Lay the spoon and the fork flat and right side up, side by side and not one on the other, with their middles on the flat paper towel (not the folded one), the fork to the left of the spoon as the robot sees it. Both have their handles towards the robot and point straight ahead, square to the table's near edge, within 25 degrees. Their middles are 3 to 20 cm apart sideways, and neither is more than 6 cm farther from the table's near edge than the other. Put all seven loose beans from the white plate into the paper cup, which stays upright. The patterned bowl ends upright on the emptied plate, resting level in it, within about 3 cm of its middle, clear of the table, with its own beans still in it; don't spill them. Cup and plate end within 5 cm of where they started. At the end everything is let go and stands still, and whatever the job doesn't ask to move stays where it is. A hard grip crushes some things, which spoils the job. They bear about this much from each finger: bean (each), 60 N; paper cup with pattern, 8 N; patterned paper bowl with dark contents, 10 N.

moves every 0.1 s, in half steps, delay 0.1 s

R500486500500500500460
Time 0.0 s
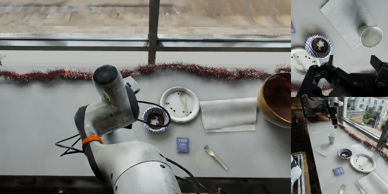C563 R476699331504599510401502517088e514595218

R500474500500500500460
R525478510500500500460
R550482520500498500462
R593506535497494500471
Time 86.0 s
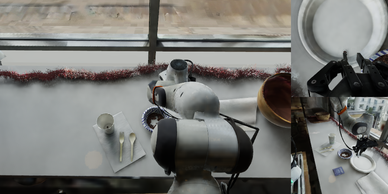C563 R535750367501600500478500402030e530611274

R505542514500494503500
R501532510
R502520509
R504514507
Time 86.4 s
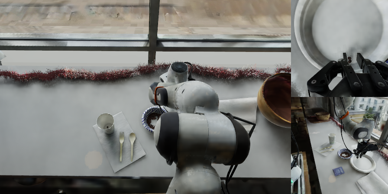C563 R536756368501600499479499402030e532615279

R503508506
R503506506
R503504506
R504504504
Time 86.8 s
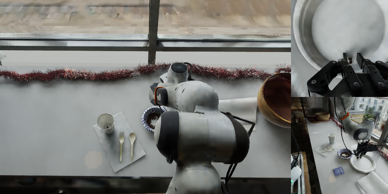C563 R536757368501600499480499402030e532616280

R504504504
R503504503
R503504503
R503502503
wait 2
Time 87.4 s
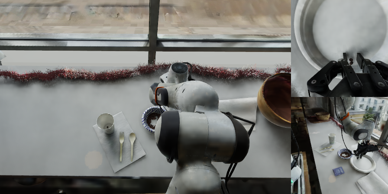C563 R537758369500600499481500402030e533616280

hold
R494498500
R494500500
R494500500
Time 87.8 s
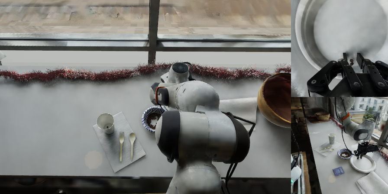C563 R537758369500600500481500402030e533616280

hold
hold
hold
hold
R499500499500502500470
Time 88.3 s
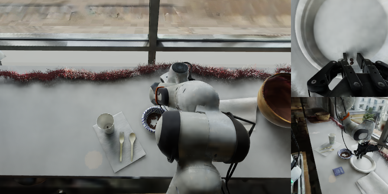C563 R536758369500600500482500402030e533616280

R499502499500502500470
R499502499500502500472
R499502499500502500481
R499502499500502500490
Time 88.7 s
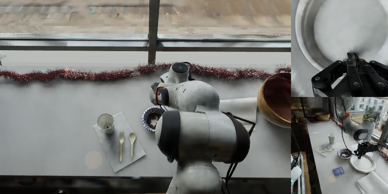C563 R537758369500600500481500402009e533616280

R499502499500502500492
R499502499500502500492
R499502499500500500492
hold
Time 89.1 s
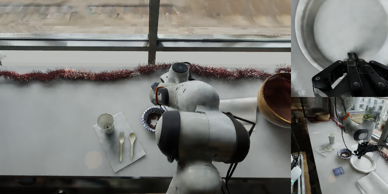C563 R536758369500600500481500402008e533616280

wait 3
R500488497
R500474497
R481440490
R464406481
R426374462
R397354439
R370354418497496497492
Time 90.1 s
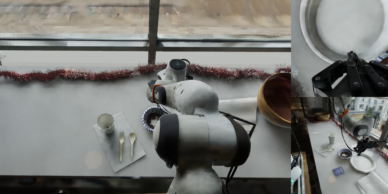C563 R530750370498600501481501402008e530612276

R355364404496496496492
R350380395497496494492
R352394394497496494492
R353408395497496494492
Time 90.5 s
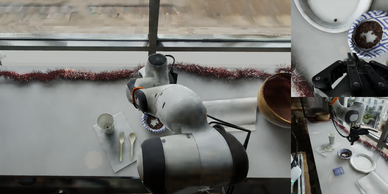C563 R506733361498600501484500401008e522603262

R354416397
R353430401
R351442402499498496492
R351464405
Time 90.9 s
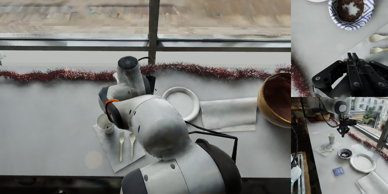C563 R480723349498600500486500401008e515599251

R352484407
R378522421499498496492
R404552435
R447576464
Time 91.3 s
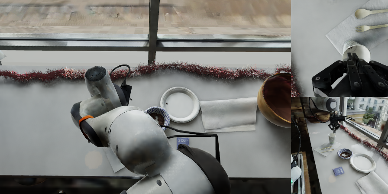C563 R455722336498600500487499401008e510598248

R478590487
R497580503
R505564509
R507538510
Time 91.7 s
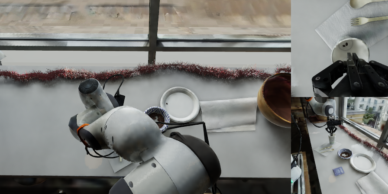C563 R450734331498600499487498401008e509600254

R509520510
R509504510504498496492
R509496510506498495492
R509494510505498493492
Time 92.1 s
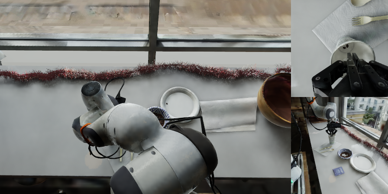C563 R450738331497600498486497401008e509602258

R508494509505498493492
R508494509503498495492
R507494507503498495492
R507494507
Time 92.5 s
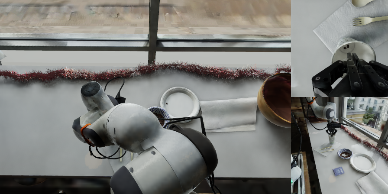C563 R450738332498600499487499401008e509602258

R505494506
R503494503
R503494500
R503496497
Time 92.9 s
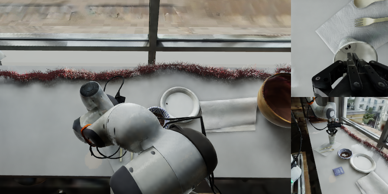C563 R450738333499600500487500401008e509602258

R503496497
R503498497
R503498497
hold
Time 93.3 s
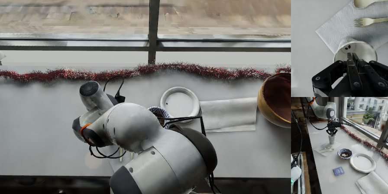C563 R450738333500600500487500401008e509602258

hold
R501498499500500500518
R501496499501500501518
R501482499501500501518
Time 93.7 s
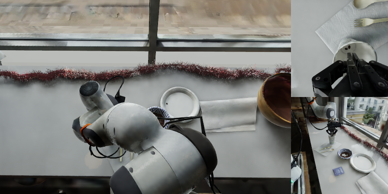C563 R450738333500600499487500401012e509602258

R501470499501500501510
R510438502
R517410504
R557408522
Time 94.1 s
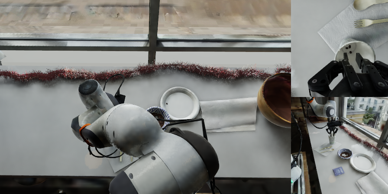C563 R451734333501600500486501401026e509601255

R598418541
R644456559499494501500
R672490569497494503500
R679526571496494504500
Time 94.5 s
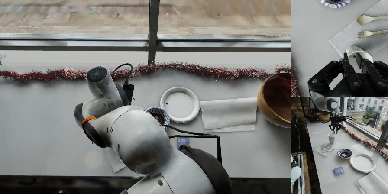C563 R465721340502600502487502401026e512598247

R676550571495492507500
R669568572495492507500
R661580578498490507500
R657592585500490506500
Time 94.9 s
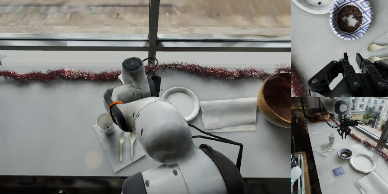C563 R494725350503600500488500401026e517599251

R655600592500490506500
R646610592501490507500
R641618591503490506500
R613616581503492506500
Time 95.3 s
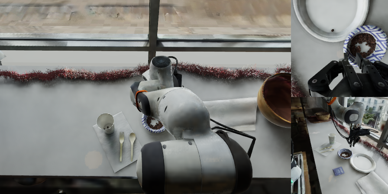C563 R519735359502600499490499401026e524603262

R587612570501492504500
R548598554501494504500
R522586539504494504500
R505568530504494504500
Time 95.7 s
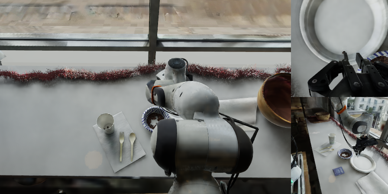C563 R533749366502600498491498400026e530611274

R500556521504494504500
R500542518503496503500
R502534517504496502500
R502528517504496502500
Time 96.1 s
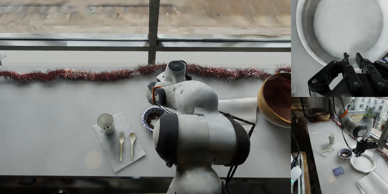C563 R533754367501600498492498400026e532614278

R503524516505496503500
R502524514
R502522514
R501522513
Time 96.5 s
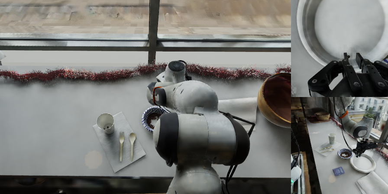C563 R533755368501600499492499400026e532615279

R501522510
R501516507
R503508506
hold
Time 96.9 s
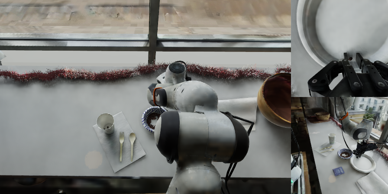C563 R533758369500600500494500400026e533616280

hold
R496498498
R495498497
R495498497
